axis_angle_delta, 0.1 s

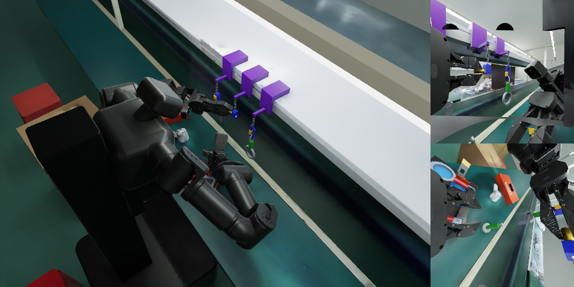R 298 24 103, 29 74 -60, 82 -52 -25, 41. L 420 53 289, 63 -78 -1, 0 1 -100, 14. Camera -234 -789 1292, 37 54 -76, 82 -57 -1

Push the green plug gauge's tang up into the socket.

right position: 2.1 0.9 -1.0; rotation: 0.32 -0.88 -0.36 11.2; gripper: 4.2
left position: 0.0 0.0 0.0; gripper: 0.0
